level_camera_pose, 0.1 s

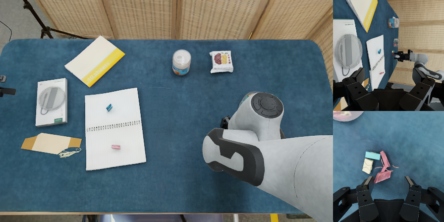R 218 787 198, 0 100 0, 43 0 -91, 54. L -525 666 357, 97 26 0, 26 -97 0, 85. Camera 824, -1 93 37, 100 1 0
R554697300500600500543500409054 L369667339597526500526403500085

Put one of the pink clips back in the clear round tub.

R554698302500600500543500410054
